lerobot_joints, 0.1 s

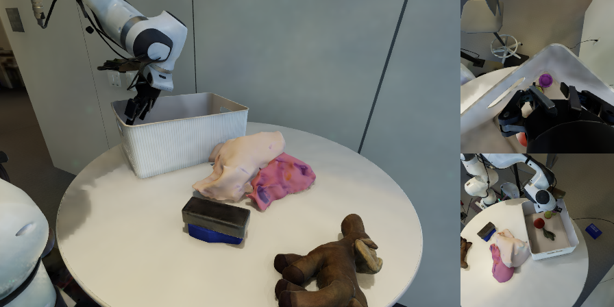R joints -5 -1 16 -123 34 118 72, 502 213 103, -10 49 -87, 98 19 0, 66. Camera -61 -360 353, 83 33 -44, 38 -92 3
{"j1.pos": -4.6, "j2.pos": -1.0, "j3.pos": 15.7, "j4.pos": -123.2, "j5.pos": 33.8, "j6.pos": 117.9, "j7.pos": 72.0, "grip.pos": 75}

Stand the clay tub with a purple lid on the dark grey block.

{"j1.pos": -4.2, "j2.pos": -1.3, "j3.pos": 15.9, "j4.pos": -123.1, "j5.pos": 35.3, "j6.pos": 117.9, "j7.pos": 72.9, "grip.pos": 75}
